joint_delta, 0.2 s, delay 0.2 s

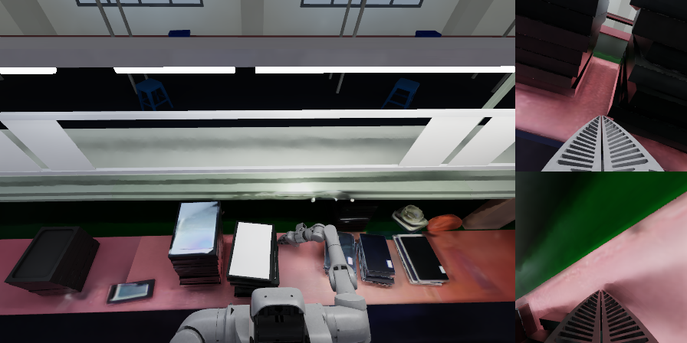R joints -26 -19 -8 -52 88 -68 -26, 525 -102 21, 20 58 -79, -39 -70 -61, 0. L joints 121 20 21 -106 -19 -36 18, 152 176 87, 86 0 -51, 15 -95 26, 0. Camera -83 55 1399, 66 -2 -75, -2 -100 1

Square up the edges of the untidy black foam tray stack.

R485480456473573525474500 L411419509467428660582500
